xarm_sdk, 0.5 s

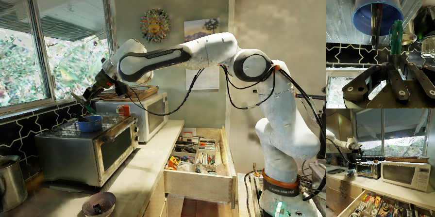R 788 211 392, 71 26 -66, -33 94 2, 18. Camera 193 758 508, 37 -90 -22, -93 -37 -5
arm.set_servo_cartesian([788.3, 211.2, 391.5, 178.1, 48.9, -162.3])
arm.set_gripper_position(174)

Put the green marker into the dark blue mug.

arm.set_servo_cartesian([825.3, 220.7, 342.1, 179.5, 49.1, -160.2])
arm.set_gripper_position(0)
